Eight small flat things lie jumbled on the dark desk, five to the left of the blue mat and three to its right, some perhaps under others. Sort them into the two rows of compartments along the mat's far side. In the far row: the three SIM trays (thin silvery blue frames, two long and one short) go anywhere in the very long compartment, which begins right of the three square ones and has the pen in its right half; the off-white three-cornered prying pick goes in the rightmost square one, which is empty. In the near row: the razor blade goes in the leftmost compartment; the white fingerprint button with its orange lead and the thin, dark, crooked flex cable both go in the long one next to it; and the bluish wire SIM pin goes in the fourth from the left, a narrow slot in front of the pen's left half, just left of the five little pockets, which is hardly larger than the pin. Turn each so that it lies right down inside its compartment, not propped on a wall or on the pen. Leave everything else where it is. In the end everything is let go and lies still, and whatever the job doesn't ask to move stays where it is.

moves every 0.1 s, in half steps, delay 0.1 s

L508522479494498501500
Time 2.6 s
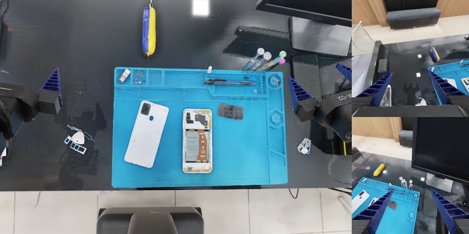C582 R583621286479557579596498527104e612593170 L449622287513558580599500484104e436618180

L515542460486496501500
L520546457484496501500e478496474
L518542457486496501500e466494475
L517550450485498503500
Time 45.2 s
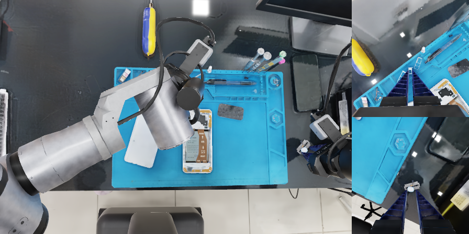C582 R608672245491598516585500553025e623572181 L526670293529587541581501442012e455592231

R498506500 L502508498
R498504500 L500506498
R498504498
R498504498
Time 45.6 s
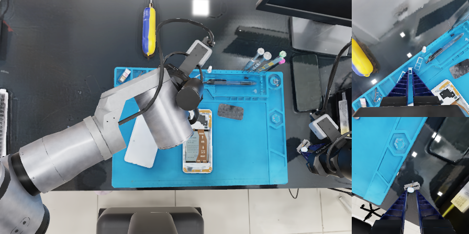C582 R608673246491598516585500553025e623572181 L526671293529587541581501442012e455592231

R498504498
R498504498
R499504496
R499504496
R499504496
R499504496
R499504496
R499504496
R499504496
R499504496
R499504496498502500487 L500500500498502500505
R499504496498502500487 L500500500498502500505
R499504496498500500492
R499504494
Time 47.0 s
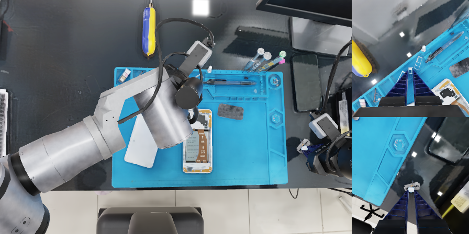C582 R608673246491598516585499552016e623572181 L526671293529587540581500441016e455592231

R499504494
R499504494
R499496494500500500506 L500490500
R499490494 L500480500
R498476498 L497470493
R500464502 L493466484
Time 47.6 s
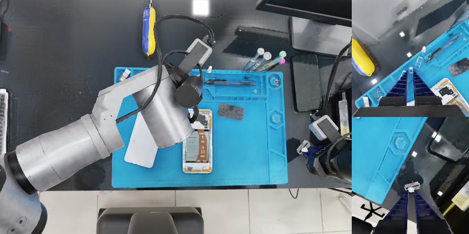C582 R608671245491598515585500552016e624571180 L525668293529587540581500441016e454591231

R502476502 L496480487
R500492500 L501494492
hold
hold
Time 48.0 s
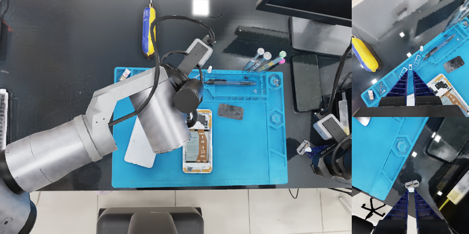C582 R608668245491598516585500552016e624568180 L525665291529587540581500441016e450591232

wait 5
L481492492500508502500
L464482485497518504500
L449486480495526505500
L445494476493532507500
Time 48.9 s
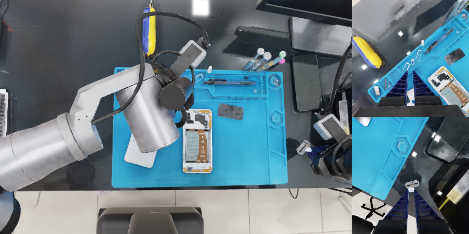C582 R608668245491598516585500552016e625568181 L518663288532588534573501431016e443589233

R480484511500494500500 L438500474493534507500
R458470519500488500500 L440500475495532507500
R440478530502484502500 L447500478495528507500
R434494529502484502500 L457500480497524506500
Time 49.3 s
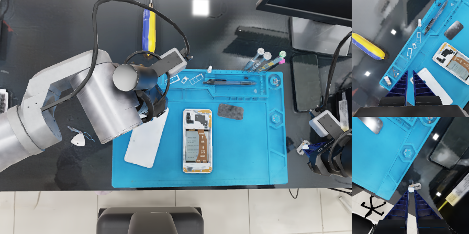C582 R601664249490598515582500558016e624569183 L506663283533592522554500416016e432586233

R429500530502484502500 L459500482497522506500
R456500518502490500500 L478502488497514504500
R456500518502490500500 L475502489499512504500
R443500522500484502500 L464502483497520506500
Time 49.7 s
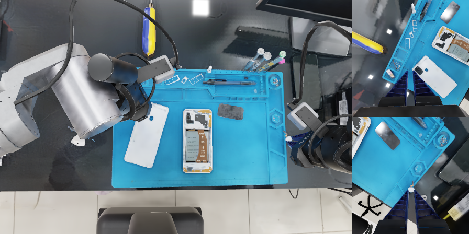C582 R591664253489598515576499565016e621574189 L499662281533593517543501410016e426584232

R428498529501482504500 L455502482497522508500
R460500517502490500500 L475502489499512504500
R460502517500490500500 L478502488499514504500e487504492
R443502522500486500500 L467502482497522506500
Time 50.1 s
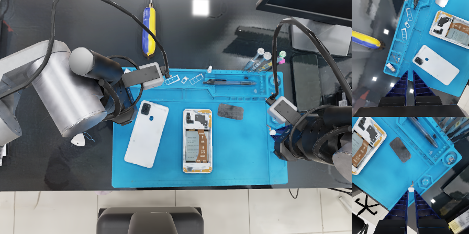C582 R580664257486598514570500572016e617578195 L492663278531595511531501405016e422582232

R429500530502482502500 L458500484497520506500
R460500517500490502500 L475500491499512504500
R462500518500490500500 L476500487499512504500
R445502523500486500500 L467502482499520506500
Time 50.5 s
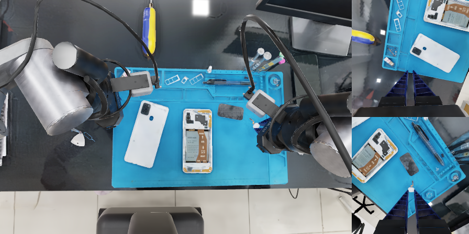C582 R570664262484598513563500578016e612582202 L486662275529596506519501402016e419581230

R428500529502482502500 L457504482499522508500
R462502518502490500500 L476502487499514504500
R462502518502490500500 L474502487499514504500
R445502523500486500500 L465502481499520506500
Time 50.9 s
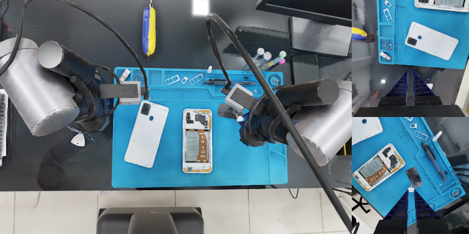C582 R560664266482598512556499583016e606585208 L479663272526597503506501400016e415579229

R429500530500482502500 L457504482499522508500
R462502518500490502500 L478504488499514504500
R462502518500490500500 L476504487499512504500
R445504524502486500500 L464504483499520506500
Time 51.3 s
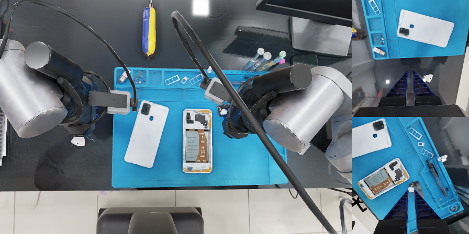C582 R549664270481598510547500588016e599587215 L472663270522598500494501400016e412578228

R430500528502484502500 L455504482499522506500
R463502516500490500500 L476504487499514504500
R462504518500490500500 L476506487501514504500
R447508523500486500500 L468506484501520504500
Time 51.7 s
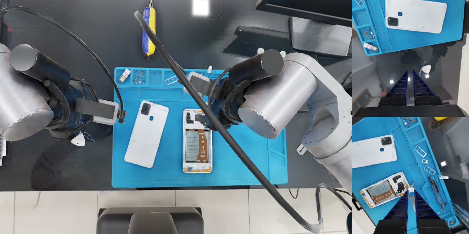C582 R539665275479597509539500592016e591588221 L465663267518598497481501402016e408576226

R438504525502484502500 L462506483501518506500
R462502518502490500500 L476506485501512504500
R469508513500492500500 L480508488499512504500
R469512513500492500500 L481510491500514502500
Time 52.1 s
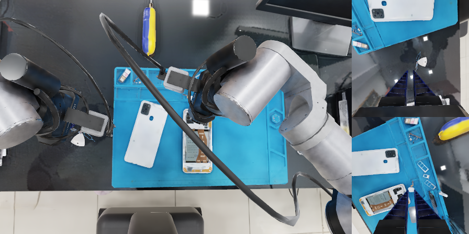C582 R529666279477597508531500595016e583588225 L459665265514599496470501405016e405575225

R471510513500494500500 L481510492502510502500
R480508511500494500500 L485508491502508502500
R482506509 L489506492500508502500
R485506505500496500500 L493506495500506502500
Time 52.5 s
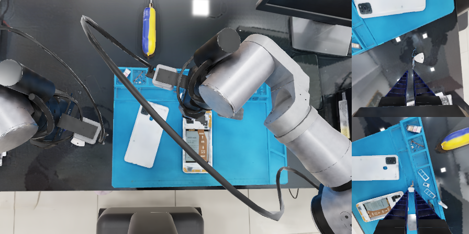C582 R524667281477597507528500596016e578588227 L456666263512599496464501407016e404574224

R487504506 L492506497e497484506
R489504506500496500500 L492506497500504500500e497482506
R487504506 L492502499502506502500
R487504504502496500500e486506499 L494504497
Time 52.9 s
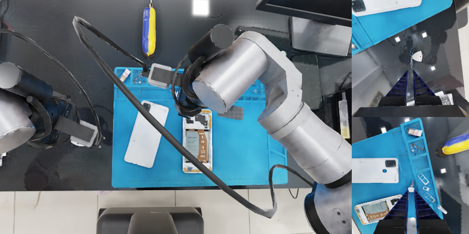C582 R522668282476597506526500597016e575588228 L454667262511599496461500408016e403572224

R489504504 L496502497500504500500
R494502499
hold
hold
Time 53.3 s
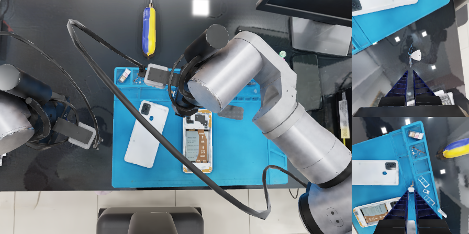C582 R521668282476597507524499597016e574589228 L454667262511599496460500409016e403572224

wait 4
R500504500500502500500 L502508498
R502508500 L505516497
R500508500500504502500 L505516497
R500506500 L504512499500502500500
R500506500 L504512499
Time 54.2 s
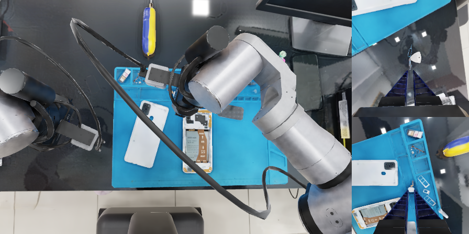C582 R521670282476597507526500597016e574589228 L455670262511599496459500409016e404573224

R500504500500502500500 L504510499e506490509
R498508500 L502510498e506486511
R498512500 L497508506
R500510500 L497506504
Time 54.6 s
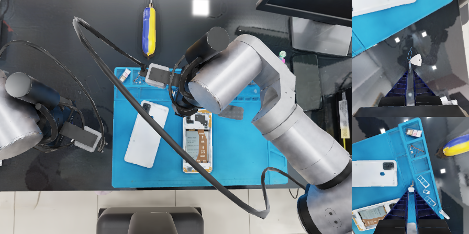C582 R521671282476597507527500596016e574590228 L455672261511599495459500409016e405572225

R500506498
hold
hold
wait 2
R498500500500500500514
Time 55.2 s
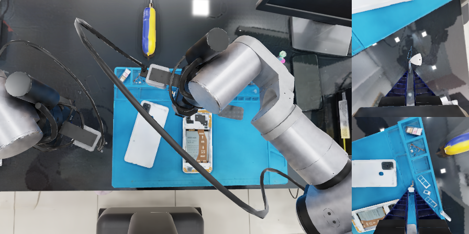C582 R522672282476597507527500596016e574590227 L455672261511599495459500409016e405572225

R498500500500500500505
hold
hold
hold
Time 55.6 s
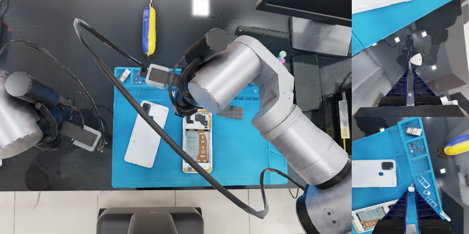C582 R522671282476597507527499596019e574590228 L455672261511599495459500409016e405572225

R498492498 L500502500
R498482498 L500504500
R502486502
R507486505
R510486502 Le504488509
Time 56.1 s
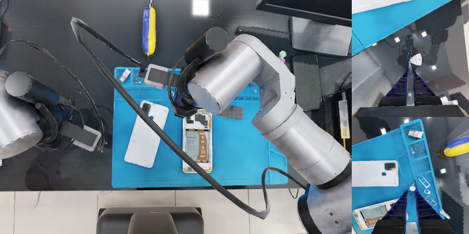C582 R521669282476597507527500596020e575589228 L455672261511599495459500409016e405572226

R510486502 Le504486511
R508488499
R510488500
R510488502
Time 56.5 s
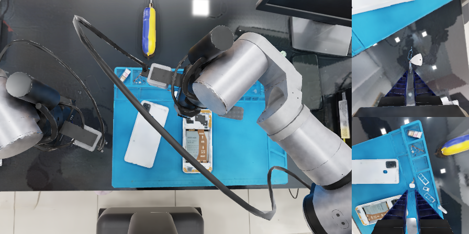C582 R523667281476597507527500596020e576589228 L455672262511599496458501409016e406570227

R508490501
R506494501
R504496501 Le503492507
R504498503 Le503492507
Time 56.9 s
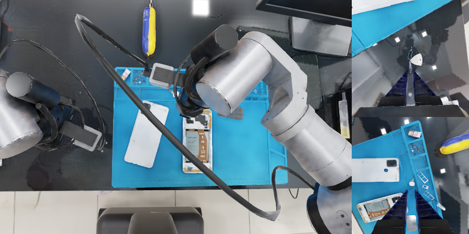C582 R523666281476597507527500596020e577589227 L455672262511599496459501409016e406570227

R504498503
R504498503
R502498502
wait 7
L498504500500500502490
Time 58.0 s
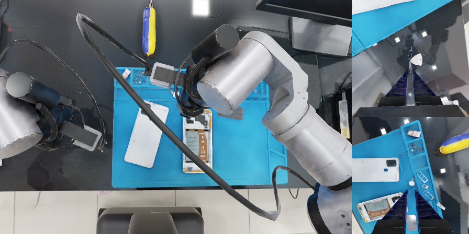C582 R524666281476597507527500596020e577588227 L455672262511599496458501409017e406569227

L498504500500500502490
hold
L498504498
L498504498
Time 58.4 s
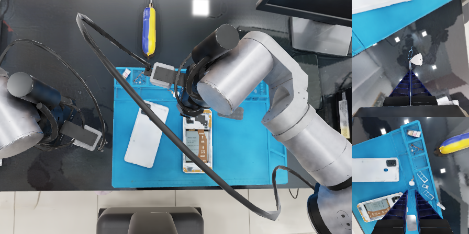C582 R524666281476597507527500596020e577588227 L455672262511599496458500409004e406569228

L498504498
L498496498
L498490498
L500476500
L502464502
L501474506
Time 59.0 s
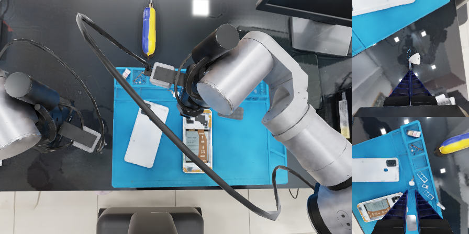C582 R524666281476597507527500596020e577588227 L455668261510599495458500409004e405567227

L501490504
hold
hold
L499498504
L499498504
L499498504
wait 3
R520492493500512500509
R537486486500522500509
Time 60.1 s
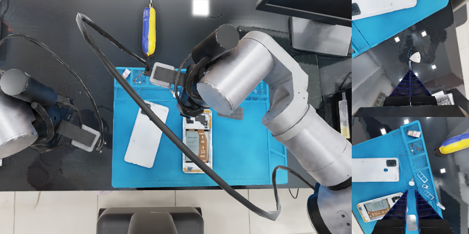C582 R525665281476597508531500595025e580589226 L455667261510599495458500409004e405566228

R549494478500528502505 L523484510497494493500
R547500474500534502500 L545470520496488489500
R543502477500530502500 L561478532497486485500
R534502482502522502500 L565492532497484485500
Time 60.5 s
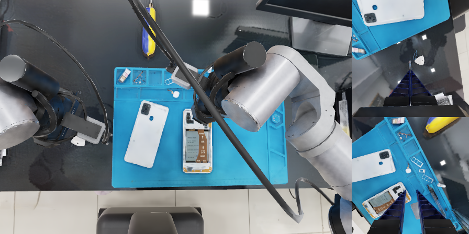C582 R535664277478597514552500585029e588590221 L463663265518598494465500406004e407566230

R533502484502522502500 L565498534497484485500
R519502487500514502500 L541498522498490491500
R518502489500514502500 L539500521498490491500
R527500487500522502500 L558500527496486487500
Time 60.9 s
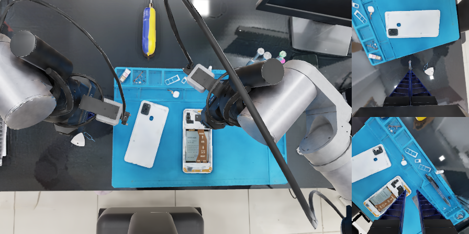C582 R540664275479596517563500578029e594591216 L473663270526596493475500403004e413569233

R535502484500524500500 L569500533497484483500
R521502487500512500500 L541500522498490489500
R521502487500514500500 L539504519500490490500
R529502485502522502500 L556506527499486486500
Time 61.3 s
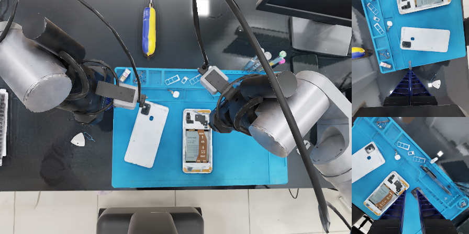C582 R546663273482596521574500568029e598592211 L483663276535594495484501401004e419573235

R534504482502522502500 L568506529497484483500
R518502489500514500500 L539504519498490491500
R520500489500516500500 L540514517500488490500
R531500485502522502500 L552522526501484486500
